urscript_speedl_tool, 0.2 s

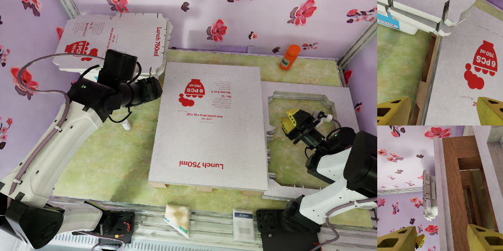R 332 682 346, -62 4 79, 0 100 -6, 43. L -137 565 373, 24 78 57, 92 -37 12, 57. Camera 803, -1 91 41, 100 2 0

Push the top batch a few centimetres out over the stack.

speedl(in_tool([0.000, 0.000, 0.000, 0.00, 0.00, 0.00]), a=5) # right
rq_move(137) # right
speedl(in_tool([-0.052, 0.061, 0.030, -0.05, -0.08, 0.72]), a=5) # left
rq_move(98) # left
